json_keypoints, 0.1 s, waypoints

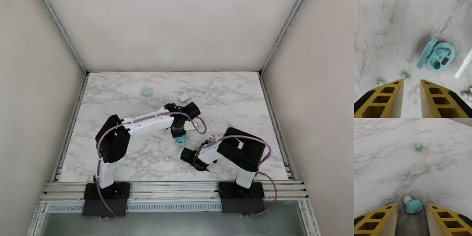R 225 -209 18, 72 -49 -49, -56 -83 1, 37. L 276 -16 92, 30 -1 -95, -94 -19 -29, 21. Camera -167 -6 951, 51 -1 -86, -1 -100 1
{"right": {"points": [138.2, -150.3, 76.7, 240.6, -185.5, 17.6, 208.5, -233.0, 18.0]}, "left": {"points": [239.9, -14.8, 206.8, 257.0, -19.5, 86.4, 295.0, -11.8, 98.4]}}

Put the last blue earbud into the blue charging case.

{"right": {"points": [138.5, -153.9, 72.4, 239.4, -190.7, 13.4, 212.2, -232.0, 13.3]}, "left": {"points": [239.3, -15.6, 205.7, 257.5, -20.1, 85.5, 294.9, -12.3, 97.6]}}
